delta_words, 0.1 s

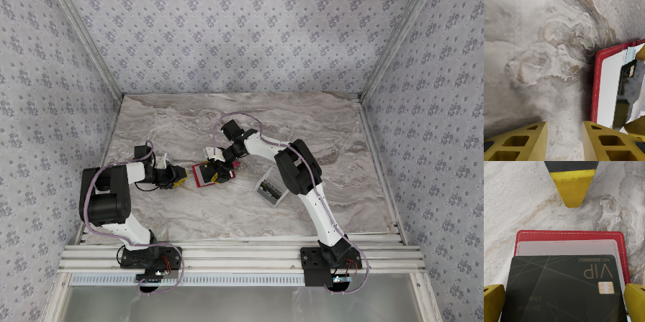R -122 922 490, -74 61 -28, -33 3 94, 84. L -224 935 462, 66 70 28, 66 -72 23, 22. Camera 955, 0 87 50, 100 0 0

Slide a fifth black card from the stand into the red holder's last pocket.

R up 8 away 2 tipaway 2 tipleft 1 close 3 L left 3 down 9 near 8 tipnear 2 tipleft 2
